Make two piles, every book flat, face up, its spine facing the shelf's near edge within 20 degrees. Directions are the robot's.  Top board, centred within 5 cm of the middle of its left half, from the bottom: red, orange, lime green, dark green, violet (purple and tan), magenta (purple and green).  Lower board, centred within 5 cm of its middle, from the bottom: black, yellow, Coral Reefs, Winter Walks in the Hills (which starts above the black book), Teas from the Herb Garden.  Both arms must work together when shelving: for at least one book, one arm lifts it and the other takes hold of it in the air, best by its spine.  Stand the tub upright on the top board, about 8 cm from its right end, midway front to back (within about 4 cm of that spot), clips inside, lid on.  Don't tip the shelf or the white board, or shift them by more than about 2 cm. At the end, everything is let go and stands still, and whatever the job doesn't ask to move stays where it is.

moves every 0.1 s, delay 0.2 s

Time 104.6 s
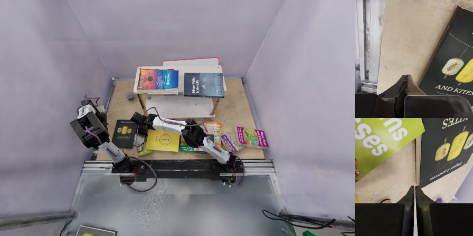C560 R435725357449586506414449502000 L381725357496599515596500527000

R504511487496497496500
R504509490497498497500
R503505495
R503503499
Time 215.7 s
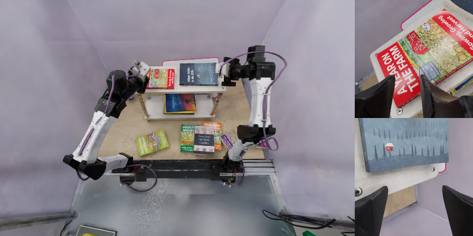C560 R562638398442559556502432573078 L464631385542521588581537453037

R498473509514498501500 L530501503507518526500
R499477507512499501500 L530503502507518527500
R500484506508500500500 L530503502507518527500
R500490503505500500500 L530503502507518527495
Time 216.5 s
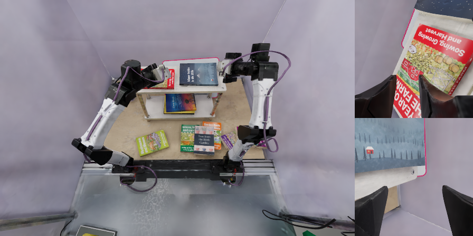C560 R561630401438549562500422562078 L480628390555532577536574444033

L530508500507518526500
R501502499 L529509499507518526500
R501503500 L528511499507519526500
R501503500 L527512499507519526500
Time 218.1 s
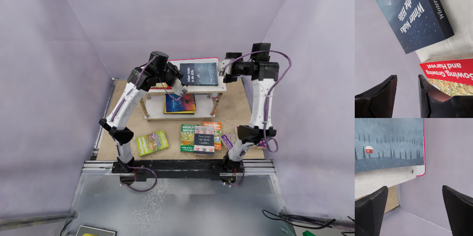C560 R562629400438549562500421562078 L502631395558555560452583471032

L512513495501507510500
L508513494500505508500
L505511493498503506500
L504511493498503505500
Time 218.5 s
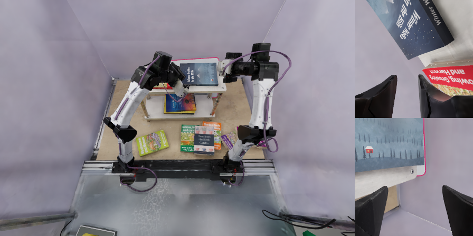C560 R562629400438549562500422562078 L505632396557557558444580477032

L505511493497502504500
L505510494498502504500
L505510494498502503500
L503509497498501502500
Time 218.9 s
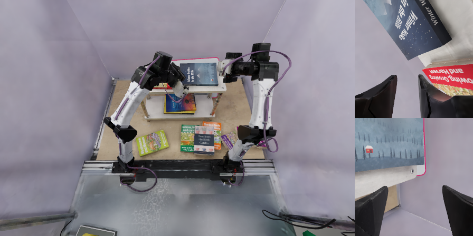C560 R562629400439549562500422562078 L505633395557559558443579477032

L501507500
L499504500
hold
hold
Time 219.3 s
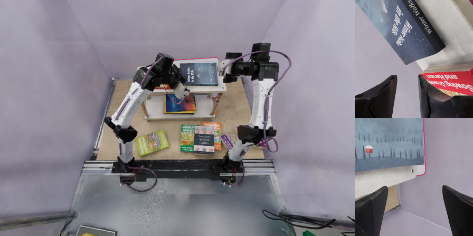C560 R562629400439549562500422562078 L506635394556560556441577477032

hold
hold
L500498500
L500498500
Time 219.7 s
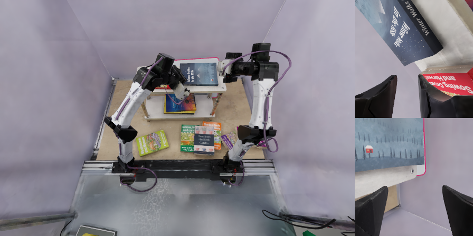C560 R562629400439549562500422562078 L506636394556561556440576476032

L500497500
L500497500
L500497500
L500497500
R500511498 L500506500
R500520495 L501515500
R500522495 L501519500
R499508497506500500500 L501508501503500497500
R499493501510500500500 L501498501504500496500
R500495503508500500500 L500500501503500497500
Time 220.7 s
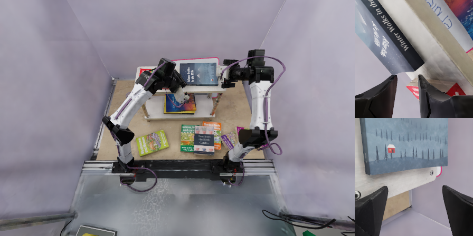C560 R562640398439553559500426567078 L506643394555563554439575475031

R494495504505500500500 L503500501
R489495504504500500500 L506500500
R483495500502497502500 L512499497500503498500
R480494497502495503500 L519498494501506496500
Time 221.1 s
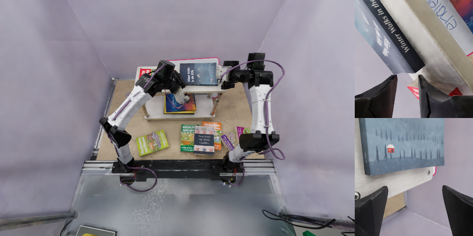C560 R561639399439550561500423564078 L506643394556561556440577476031

R485494496502496503500 L518498496500505496500
R485494495502494504500 L521497495500507495500
R484493493502493505500 L521498495500507495500
R482493492501492505500 L524497494500509495500
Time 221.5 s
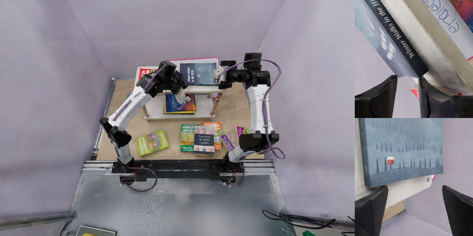C560 R558639399437549560499422563078 L509643393558560555440577478031

R483493492501493505500 L524497494500508495500
R481492491501492506500 L526497493500509494500
R479492490501491506500 L529496492501510493500
R476492489501490507500 L532496490501512493500
R474491488501488507500 L534496489501513492500
R472491487501487508500 L537495488501514492500
R472491487501488508500 L536495488501513492500
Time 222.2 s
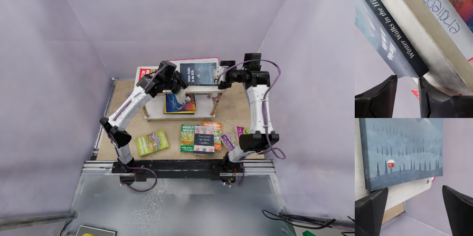C560 R557639399436549560499422563078 L509643393559560555441578479031

R472491487501488508500 L536495488500513492500
R472491487501488508500 L536495488500513492500
R472491488500488508500 L536495488500513492500
R472491488500488508500 L536495488501513492500
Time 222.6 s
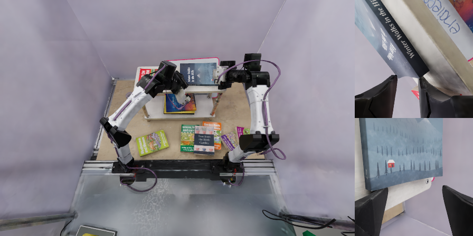C560 R557639399436548560499422562078 L509643393559560555441578479031

R472491488500488508500 L536495488501514492500
R472491488500488508500 L536495488501514492500
R472491488500488508500 L536495488500513492500
R472491488500488508500 L536495488500513492500
R472491488500488508500 L536495488500513492500
R472491488500488508500 L536495488500513492500
R472491488500488508500 L536495488501514492500
R472491488500488508500 L536495488501514492500
R471491484500487508500 L538495485501514492500
R469490481500486509500 L540494481500515491500
R469491475500486509500 L539495476500515491500
R470491470500486509500 L539494470500515491500
R471491463500486509500 L538495464500515491500
R471492459499486509500 L538495458499515491500
R472492458499486509500 L537495455499514491500
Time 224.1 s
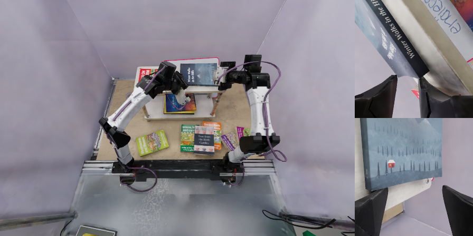C560 R557639396436548561499421562078 L509643392559559556441578480031

R472492458499486509500 L537495454498514491500
R473492459499487509500 L537494455498514491500
R473492462499487509500 L536494458498513491500
R473492468499487509500 L536494464498513490500
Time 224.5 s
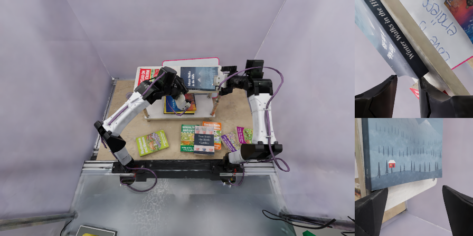C560 R557639389437548561499421561078 L509643385559559556440578481031

R473492471498487509500 L536494467498513490500
R473492474499487509500 L536494469498514490500
R474492474499487509500 L536494471498514490500
R474491474499487509500 L536494471498514490500
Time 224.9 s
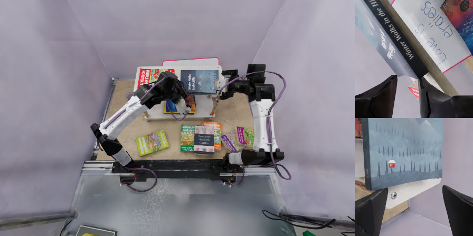C560 R557639383437548560499421562078 L509643379558559556440578480031

R474492475499487509500 L536494471498514490500
R474492475499487509500 L535493471498513490500
R474492476500487509500 L535494472498513491500
R474491478500487509500 L535494474498513491500
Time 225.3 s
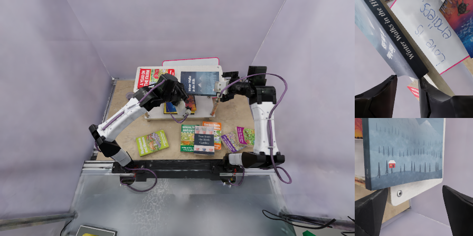C560 R557639380437548560499422562079 L509643377559559556441578480031

R474491481499487509500 L536494477498513491500
R474492484499487509500 L536493479498514490500
R474491485499487509500 L536493480498514490500
R474491485499487509500 L535493481498514490500
